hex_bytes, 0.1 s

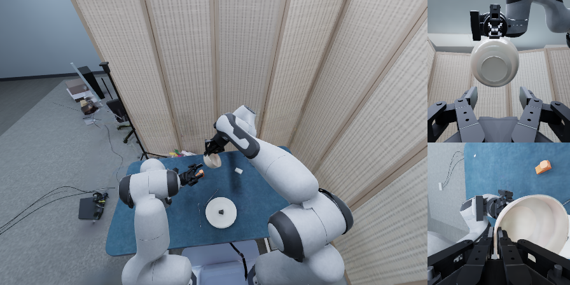R -53 694 609, -61 79 -7, 78 62 10, 4. L -99 827 596, 82 -56 8, 10 0 -99, 59. Camera 1136, -2 71 71, 100 3 0

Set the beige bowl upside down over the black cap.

800800800800800800FFF81B7F580880083F7FC4D6
